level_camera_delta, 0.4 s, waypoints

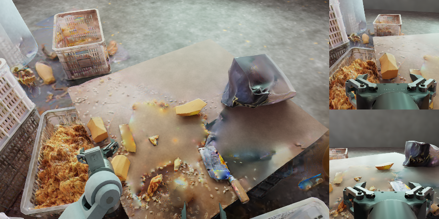R 114 700 221, 3 23 97, 100 -1 -3, 102. L -259 734 453, -32 50 80, 93 -1 38, 102. Camera 866, 0 76 65, 100 0 0

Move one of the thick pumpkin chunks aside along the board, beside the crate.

L480537563477492490500
